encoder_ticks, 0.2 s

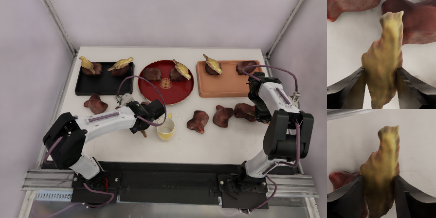R joints -5 92 66 -65 44 95, 266 -424 110, -8 -68 -73, -98 17 -5, 41. L joints -51 88 57 -50 -41 -88, 240 148 86, 53 36 -77, 66 -75 10, 42. Camera -179 12 939, 50 2 -87, 3 -100 -1
1988,3100,2798,1313,2550,3131,41,1471,3050,2692,1476,1581,1043,42

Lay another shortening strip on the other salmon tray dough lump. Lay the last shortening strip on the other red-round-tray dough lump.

2002,3130,2927,1285,2563,2991,37,1545,3027,2748,1581,1613,1343,41
